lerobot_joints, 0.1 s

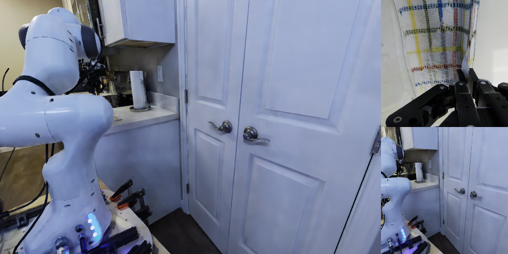R joints 65 37 -1 -65 1 109 -5, 695 -328 141, 9 -4 -100, 34 94 -1, 9. Camera -500 63 330, 64 -69 -34, -73 -68 -1
{"j1.pos": 65.5, "j2.pos": 37.4, "j3.pos": -1.2, "j4.pos": -64.6, "j5.pos": 0.9, "j6.pos": 109.2, "j7.pos": -5.2, "grip.pos": 10}

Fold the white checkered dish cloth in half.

{"j1.pos": 62.7, "j2.pos": 40.2, "j3.pos": -1.2, "j4.pos": -60.9, "j5.pos": 1.9, "j6.pos": 108.5, "j7.pos": -8.3, "grip.pos": 0}
